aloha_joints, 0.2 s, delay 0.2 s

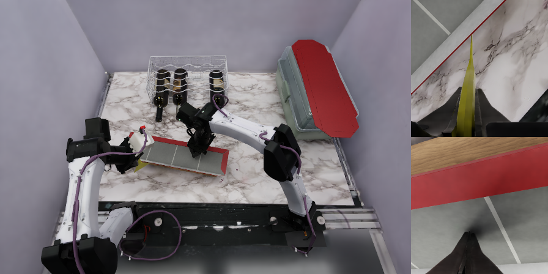R joints 52 125 110 -67 0 84, 245 77 82, 6 10 -99, -52 -85 -12, 0. L joints 10 57 53 -69 30 64, 186 288 148, 34 -43 -83, -84 -55 -6, 7. Camera -110 43 852, 49 -1 -87, -1 -100 0
[0.178, 0.986, 0.922, -1.203, 0.523, 1.119, 0.08, 0.914, 2.183, 1.919, -1.176, 0.008, 1.472, 0.00]

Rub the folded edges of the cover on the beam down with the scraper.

[0.125, 1.112, 1.029, -1.237, 0.495, 1.062, 0.00, 0.917, 2.199, 1.905, -1.172, 0.017, 1.472, 0.00]
